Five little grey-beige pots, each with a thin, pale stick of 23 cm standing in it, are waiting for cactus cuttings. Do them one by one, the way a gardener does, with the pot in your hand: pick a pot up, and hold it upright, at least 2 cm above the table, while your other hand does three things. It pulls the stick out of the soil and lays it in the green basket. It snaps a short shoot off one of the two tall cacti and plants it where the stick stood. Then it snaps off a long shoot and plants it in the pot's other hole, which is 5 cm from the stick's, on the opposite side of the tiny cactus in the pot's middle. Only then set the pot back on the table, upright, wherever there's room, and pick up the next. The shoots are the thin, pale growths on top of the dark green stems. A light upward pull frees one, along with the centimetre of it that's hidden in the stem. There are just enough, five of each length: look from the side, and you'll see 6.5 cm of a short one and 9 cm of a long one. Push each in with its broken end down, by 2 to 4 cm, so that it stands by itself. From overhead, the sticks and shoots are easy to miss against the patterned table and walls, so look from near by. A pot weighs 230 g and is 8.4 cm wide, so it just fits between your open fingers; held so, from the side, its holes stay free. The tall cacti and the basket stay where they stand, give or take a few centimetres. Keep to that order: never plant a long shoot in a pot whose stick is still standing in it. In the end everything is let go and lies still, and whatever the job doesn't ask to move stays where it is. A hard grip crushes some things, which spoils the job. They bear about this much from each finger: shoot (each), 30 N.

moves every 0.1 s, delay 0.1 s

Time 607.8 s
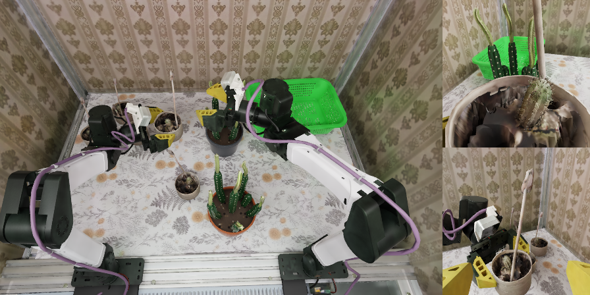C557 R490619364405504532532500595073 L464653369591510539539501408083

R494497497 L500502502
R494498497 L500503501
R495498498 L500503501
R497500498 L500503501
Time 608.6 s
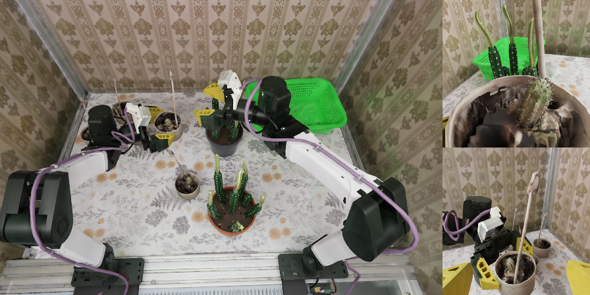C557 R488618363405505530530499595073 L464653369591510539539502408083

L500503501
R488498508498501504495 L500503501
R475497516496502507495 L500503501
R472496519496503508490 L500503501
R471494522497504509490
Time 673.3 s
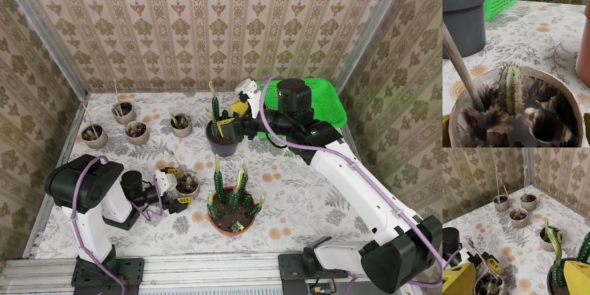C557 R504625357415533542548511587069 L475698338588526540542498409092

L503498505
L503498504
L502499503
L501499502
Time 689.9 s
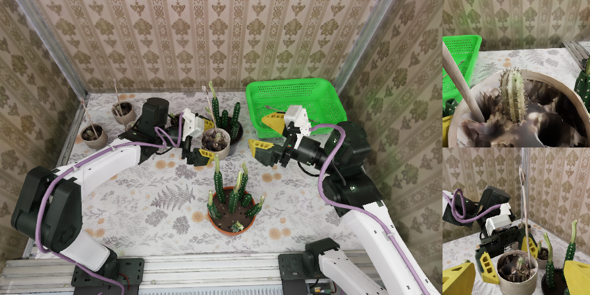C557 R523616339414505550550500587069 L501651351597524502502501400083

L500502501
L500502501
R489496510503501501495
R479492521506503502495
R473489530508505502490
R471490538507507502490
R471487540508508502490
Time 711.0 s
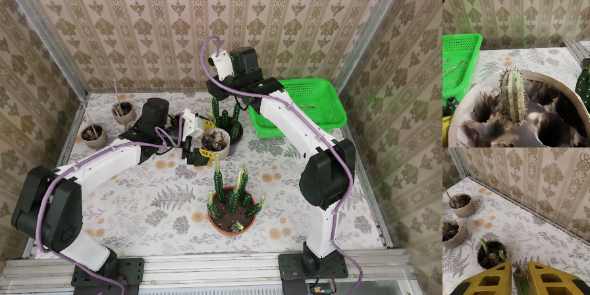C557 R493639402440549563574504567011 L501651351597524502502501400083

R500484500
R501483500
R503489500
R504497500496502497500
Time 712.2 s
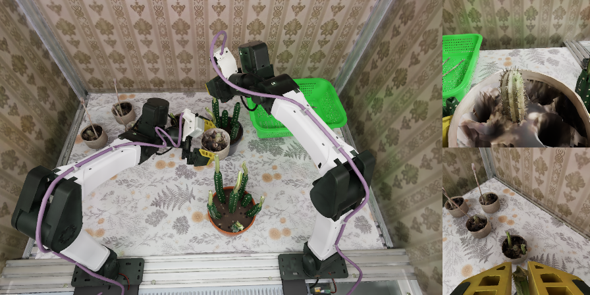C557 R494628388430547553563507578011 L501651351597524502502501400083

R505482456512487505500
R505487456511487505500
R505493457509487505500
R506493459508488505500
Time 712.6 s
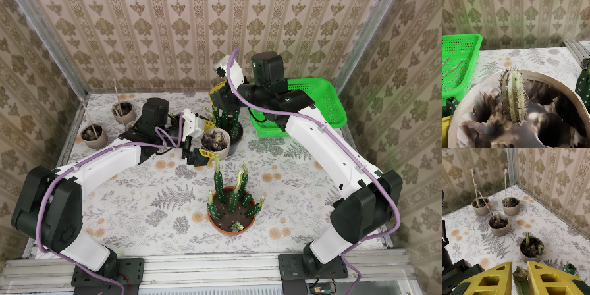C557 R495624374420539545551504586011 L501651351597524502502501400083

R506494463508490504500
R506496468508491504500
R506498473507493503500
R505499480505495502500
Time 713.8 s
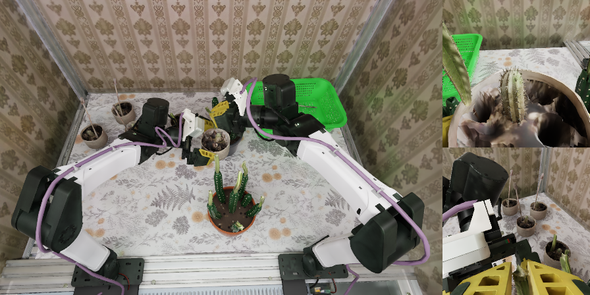C557 R496626359410530532535502594011 L501651351597524502502501400083

R507503496503502500500
R506501497503502500500
R507502497503502499500
R507503497502503499500
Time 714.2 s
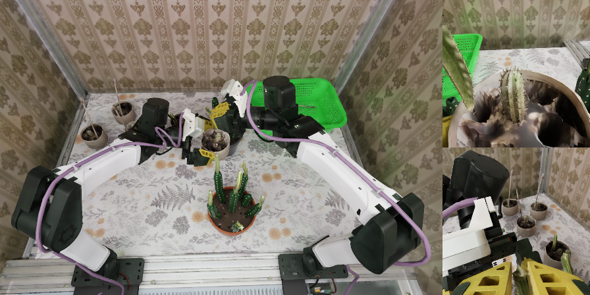C557 R496627359410529532534501594011 L501651351597524502502501400083

R507503497502503499500
R506502498502503499500
R505501501502503499500
R503502503
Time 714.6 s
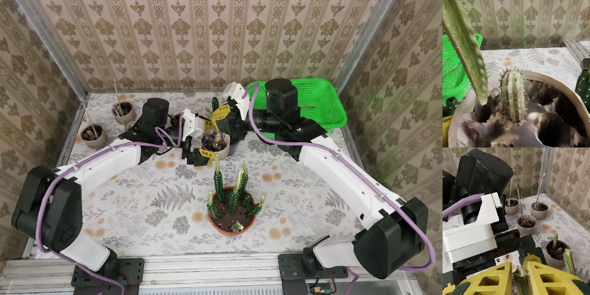C557 R497627357410529532534500594011 L501651351597524502502501400083

R502503504
R502503503
R501501502
hold
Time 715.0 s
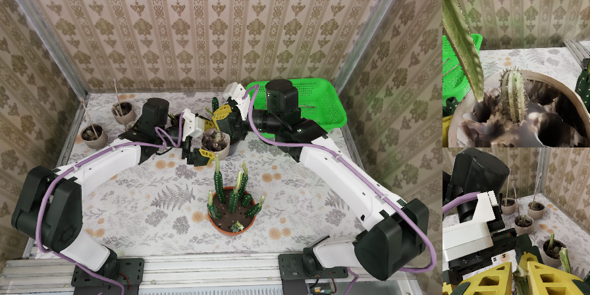C557 R497627358411529535536499593011 L501651351597524502502501400083

hold
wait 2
R499504499498499500500
R498508499
R498508499
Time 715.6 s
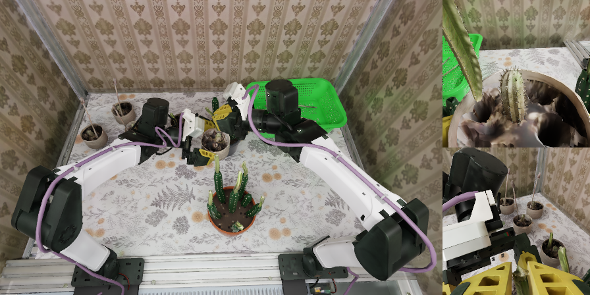C557 R497628358411530535537499593011 L501651351597524502502501400083

R498509500497499499500
R499508502
R499510503497499499500
R499512504496500499500
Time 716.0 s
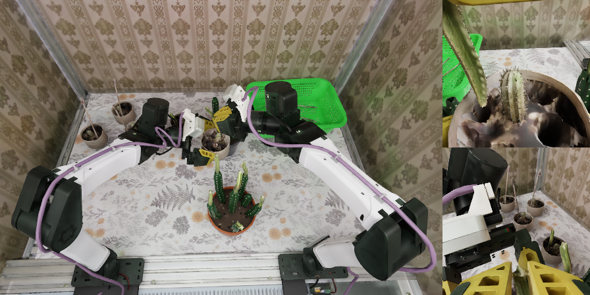C557 R498629358411530535537499593011 L501651351597524502502501400083

R499514504496500499500
R498514503496499499500
R498513504496499499500
R498510504496499499500
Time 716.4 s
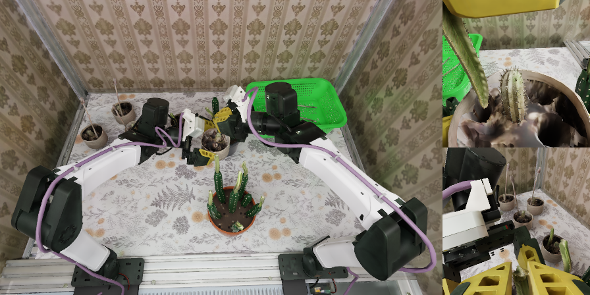C557 R498630358412531535537500593011 L501651351597524502502501400083

R498510503496499499500
R497510503496499499500
R497510503497499499500
R497509503497499499500
R498506501
R499502500
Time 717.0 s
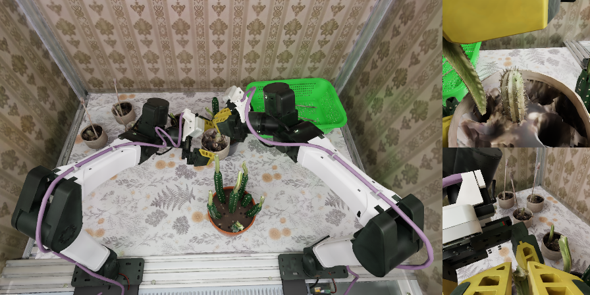C557 R498633359412533535537501593010 L501651351597524502502501400083

hold
R499499498
R499499498
R499499498
R499499499
hold
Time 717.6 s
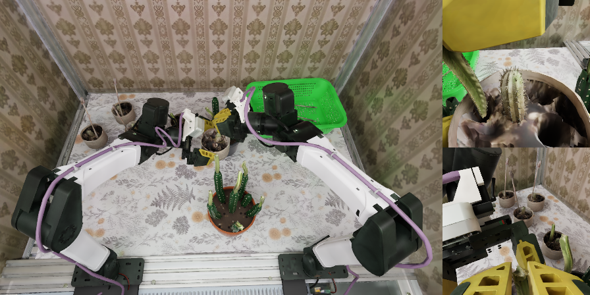C557 R498633359412533534537502593010 L501651351597524502502501400083

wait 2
R501504501498500500500
R501508501497500499500
R501511502497501499500
R501512502497501498500
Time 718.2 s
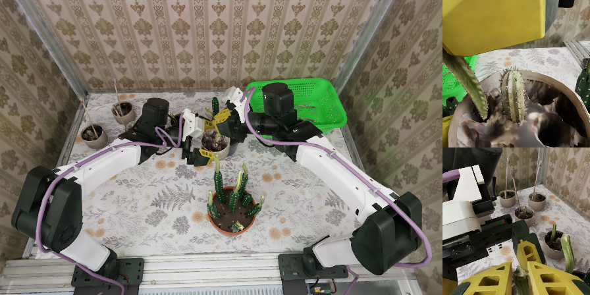C557 R497634359412533533536503593010 L501651351597524502502500400083

R502513502497501498500
R502513502497501498500
R501514501496501498500
R500515500496501498500
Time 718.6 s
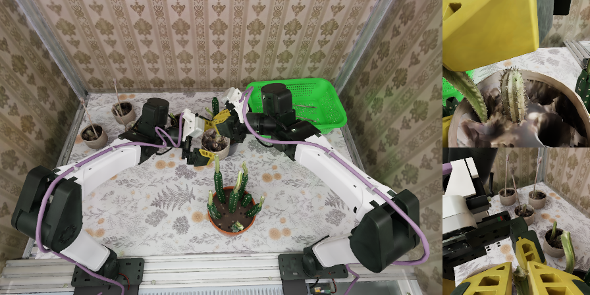C557 R497635360412534533536504593010 L501651351597524502502500400083

R500514500496500498500
R500513499497500498500
R500512499497500498500
R501511499497501499500
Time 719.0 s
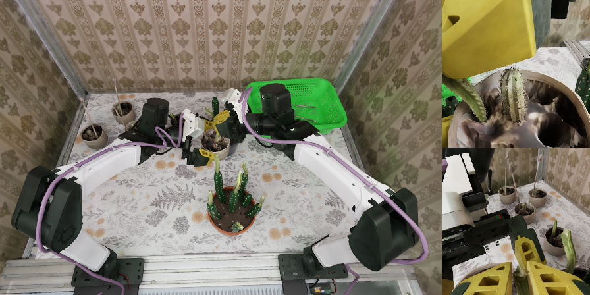C557 R497636360412535533536504593010 L501651351597525502502500400083

R501511499497501499500
R501511499497500499500
R501511499497500498500
R500509499
R501505499
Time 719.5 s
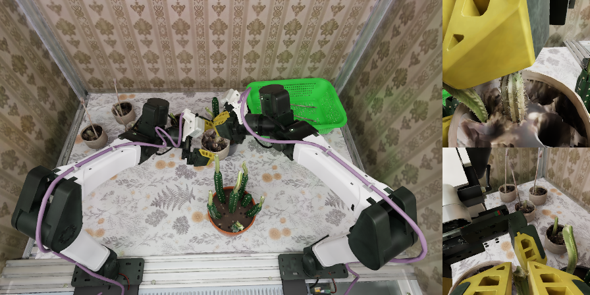C557 R497638360412536532536505593010 L501651351597525502502500400083

R501503499
R501503499
R501503499
R501503499
R501503499
R500502499
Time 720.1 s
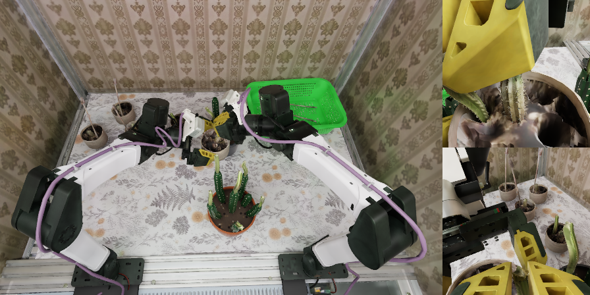C557 R497639360413537532536506593010 L501651351597525502502500400083

hold
hold
hold
R500501499500500500511
R500501499500500500511
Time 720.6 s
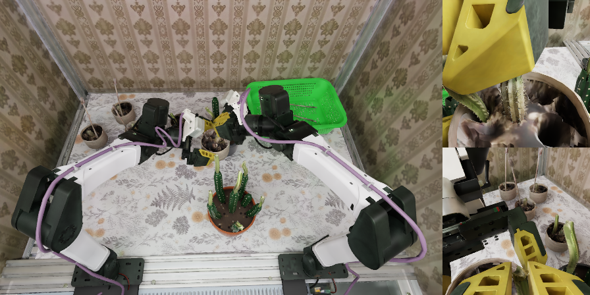C557 R497639360413537532536506593010 L501651351597525502502500400083

R500500499500500500507
hold
hold
hold
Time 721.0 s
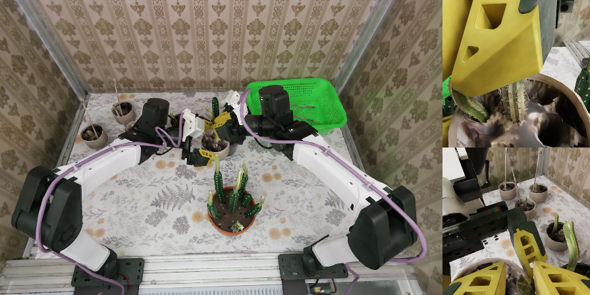C557 R497639360413537532536506593020 L501651351597525502502500400083

R508492497
R515484494
R526469487500501500500
R535455482
R530440470501507499506
R520427460502512500506
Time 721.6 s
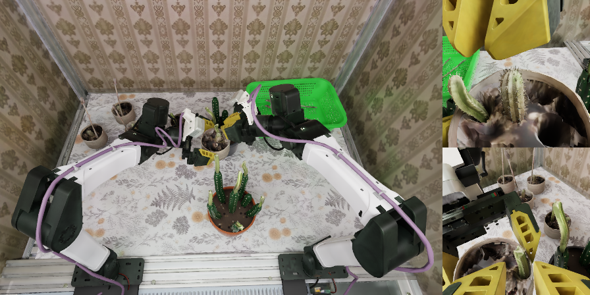C557 R505637358415542533540511591021 L501651351597524503502501400083

R510439467503510500508 L499502499
R507451468501512502506 L499502498
R508466473497516503500 L500502498
R507468467495518503500 L500502498
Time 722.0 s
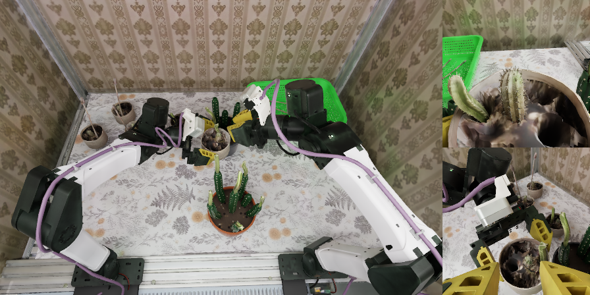C557 R509622347417541538545509589030 L501651351597524503502502400083

R508467476498516504500 L499502499
R511469475499516505506 L499502499
R512472474498516505506 L499502499
R511474467498515506500 L500502498
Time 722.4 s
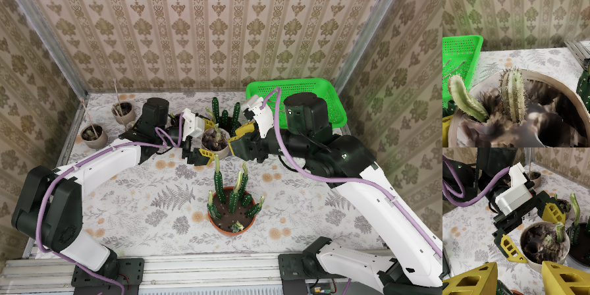C557 R509621337423547542555516582033 L501651351597524503502502400083

R511474475500513506500 L499502499
R513479482500514506500 L499502499
R512486487499513504500 L499502499
R511488487500511504500 L500501498
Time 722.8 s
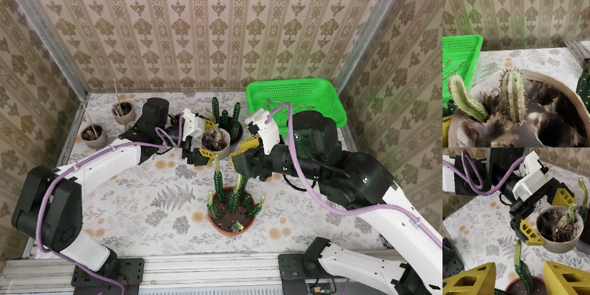C557 R511619324426549545561521577036 L501651351597524503502501400083

R511488490500510504500
R511487493501510504500
R509487495502509504500
R508487496502508504500
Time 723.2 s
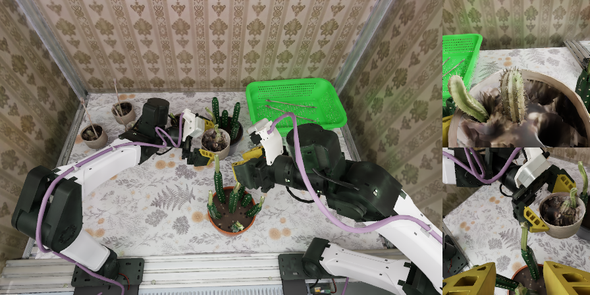C557 R512620319429552547565523573036 L501651351597524502502501400083

R508486497503508505500
R507485497503507505500
R507485496503507505500
R506484499503506506500
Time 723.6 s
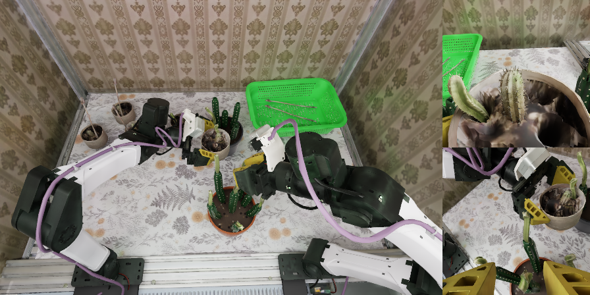C557 R513621317431554548567523571036 L501651351597524502502501400083

R506484502503506506500
R505483505504506506500
R504483504504505506500
R503483504505504506500
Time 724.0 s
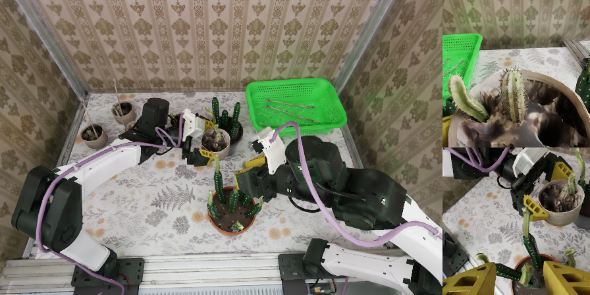C557 R514622315432555548568524569036 L501651351597524502502501400083

R503483504505504506500
R502483503504503505500
R500486503504502505500
R498488503503501504500
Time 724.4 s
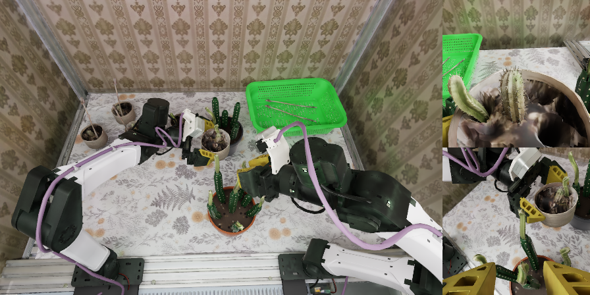C557 R516620316433553551570524567036 L501651351597524502502500400083

R497488502503500504500
R497490501502500503500
R498492500502500503500
R499493500
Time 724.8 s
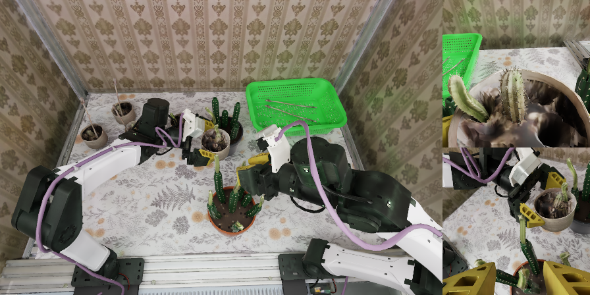C557 R515619316432551553570524567036 L501651351597524502502500400083

R500494500
R501496500
R501497500
hold
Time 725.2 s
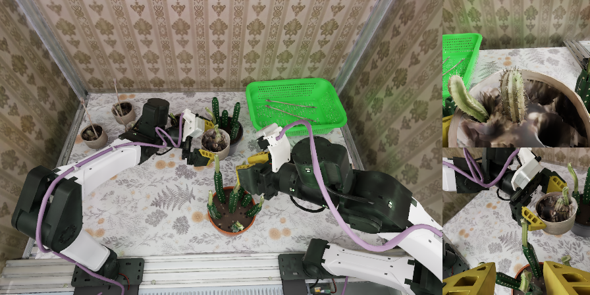C557 R515618316431549553570525567036 L501651351597524502502500400083

hold
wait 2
R496511499499499502500
R493520497499498503500
R492523497499498503500
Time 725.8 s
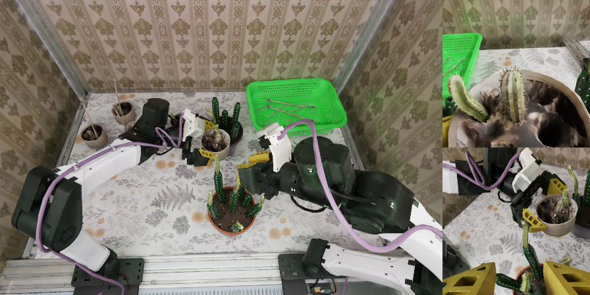C557 R515617316430547554569525568036 L501651351597525502502500400083

R492529499498498500500
R491526501498498499500
R493526501498498498500
R495524500498498497500
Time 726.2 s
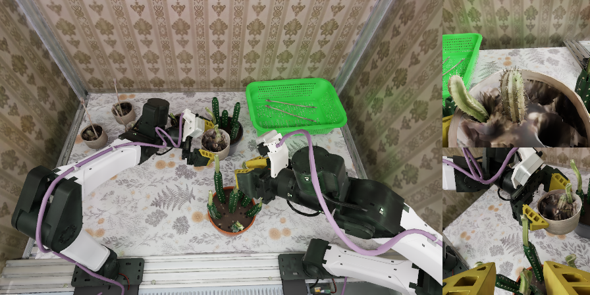C557 R514622316429546554568527568036 L501651351597524502502500400083

R496522499498498497500
R496522499498498497500
R497523499498498497500
R497524499498498497500
